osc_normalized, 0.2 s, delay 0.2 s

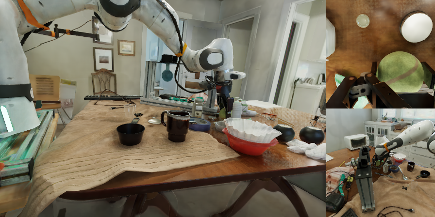R 818 -132 28, 19 -9 -98, 43 90 0, 64. Camera 195 -650 210, 46 86 -22, 89 -46 8

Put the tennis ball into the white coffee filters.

[-0.069, -0.006, 0.275, 0.000, 0.006, 0.000, 0.43]
